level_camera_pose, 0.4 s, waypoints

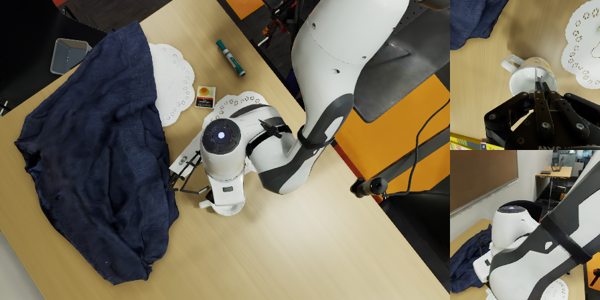R 5 1018 47, 3 97 -23, 61 17 77, 7. Camera 1129, 0 99 15, 100 0 0
R501754262503597477561517577007

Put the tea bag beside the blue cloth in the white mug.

R501755261503597475560518578024
